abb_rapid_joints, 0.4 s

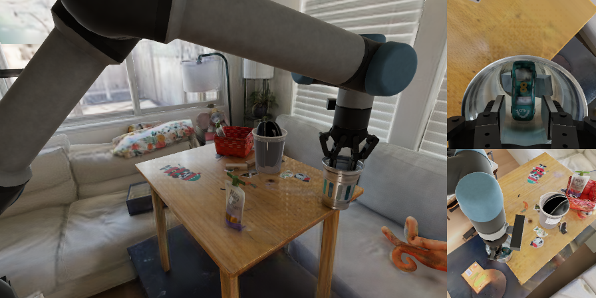R joints -210 -45 62 -106 -90 -64, 737 -269 116, 0 0 -100, 55 -83 -1, 32. Camera 138 -461 398, 64 67 -38, 72 -70 -2
MoveAbsJ [-210.0,-45.4,61.5,-105.9,-89.7,-63.5], vmax, fine, tool0;
g_MoveTo 32.4;

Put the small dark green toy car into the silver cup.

MoveAbsJ [-210.0,-46.8,58.6,-101.7,-89.7,-63.5], vmax, fine, tool0;
g_MoveTo 32.3;
